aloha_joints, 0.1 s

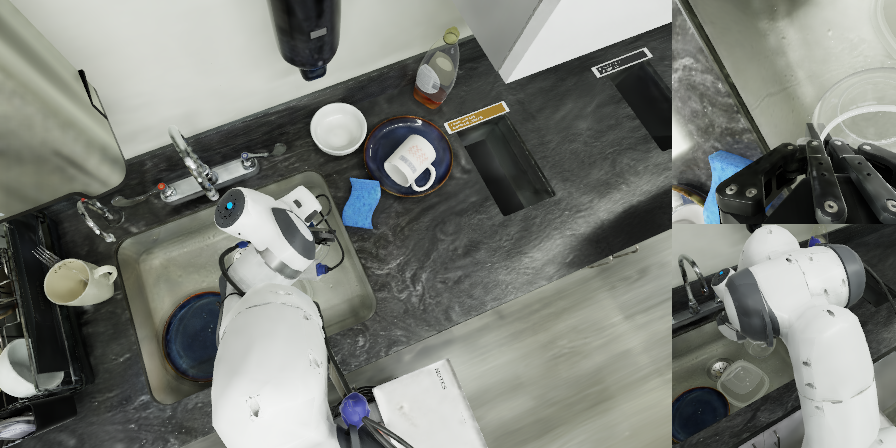R joints -5 31 -4 -113 -36 137 45, 575 -170 -13, -10 -43 -90, 43 80 -43, 5. Camera 359 -116 884, 26 -10 -96, -36 -93 0
[-0.090, 0.548, -0.071, -1.974, -0.620, 2.382, 0.783, 0.05]

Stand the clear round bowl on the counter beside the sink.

[-0.090, 0.547, -0.072, -1.973, -0.621, 2.381, 0.783, 0.00]
